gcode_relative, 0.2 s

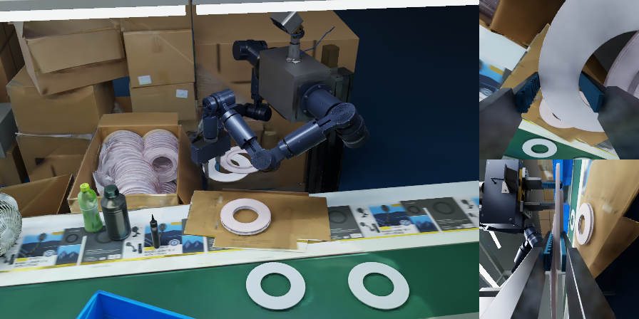R 398 17 140, 22 98 0, -1 0 -100, 9. L 489 124 142, -1 -2 -100, -96 -28 2, 48. Base. Camera 998 1492 1201, -34 -75 -56, -91 42 0

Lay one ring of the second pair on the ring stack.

T1 G91 G1 X-0.2 Y-0.5 Z1.3 A0.0 B0.0 C0.0 S23.9
T2 G91 G1 X0.0 Y0.0 Z0.0 A0.0 B0.0 C0.0 S35.5
